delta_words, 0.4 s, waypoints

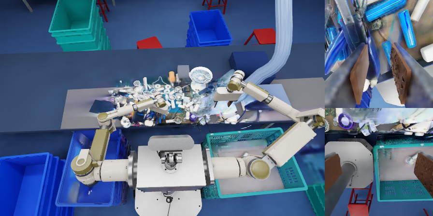R 376 1004 562, -1 100 -2, 100 1 3, 84. L -46 1284 630, 0 100 0, 93 0 -37, 24. Camera 1338, -1 88 47, 100 1 0

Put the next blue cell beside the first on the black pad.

R tipaway 0 L right 49 up 1 near 16 ccw 22 open 1
